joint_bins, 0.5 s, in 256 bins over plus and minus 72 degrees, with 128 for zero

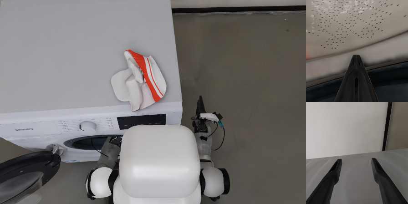R joints -8 -5 -3 19 97 6 0, 366 -208 490, 99 -6 -10, -10 6 -99, 41. L joints 1 17 -23 13 -100 -34 21, 280 78 513, 72 -67 19, -26 0 97, 0. Camera -37 16 1610, 33 -1 -94, -1 -100 0

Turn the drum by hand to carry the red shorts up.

128 128 128 128 128 128 128 255 129 128 128 127 125 127 129 1
